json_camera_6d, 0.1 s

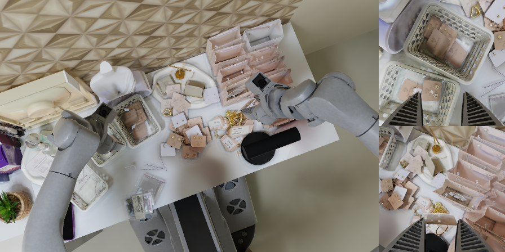R 182 -61 1175, -21 -3 98, 69 -71 13, 48. L -248 46 1275, 11 11 99, 85 51 -15, 64. Camera 1386, 0 -12 -99
{"right": {"position": [0.182, -0.061, 1.175], "rotation": [-0.693, -0.700, -0.173, 0.688, -0.714, 0.130], "gripper": 0.048}, "left": {"position": [-0.248, 0.046, 1.275], "rotation": [0.517, -0.855, 0.042, 0.849, 0.506, -0.150], "gripper": 0.064}}

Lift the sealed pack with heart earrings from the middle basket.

{"right": {"position": [0.237, -0.081, 1.175], "rotation": [-0.537, -0.841, -0.072, 0.836, -0.541, 0.090], "gripper": 0.044}, "left": {"position": [-0.269, 0.050, 1.292], "rotation": [0.617, -0.782, 0.090, 0.787, 0.612, -0.083], "gripper": 0.063}}
